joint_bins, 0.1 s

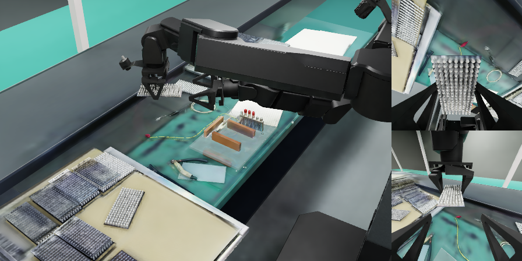R joints -25 0 43 -92 -11 -21 27, 523 69 204, 90 41 -11, 41 -91 -1, 98. L joints 89 -7 -106 40 116 56 -74, 620 129 204, -3 2 -100, 43 -90 -3, 67. Camera -34 1019 892, 40 -69 -61, -86 -50 0

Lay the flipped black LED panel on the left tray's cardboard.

127 131 124 123 127 126 144 255 128 123 128 135 128 128 130 143
